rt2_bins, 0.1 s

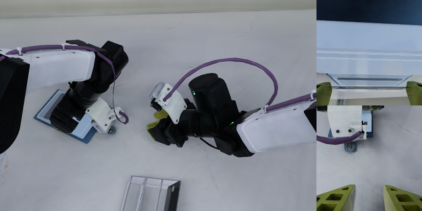R 317 -7 58, 40 74 -54, 88 -48 1, 32. L 383 203 24, 22 49 -84, -91 41 0, 85. Camera -98 -5 710, 58 -2 -82, -3 -100 0

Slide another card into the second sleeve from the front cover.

0 128 128 128 128 128 128 170 128 128 128 128 128 128 35
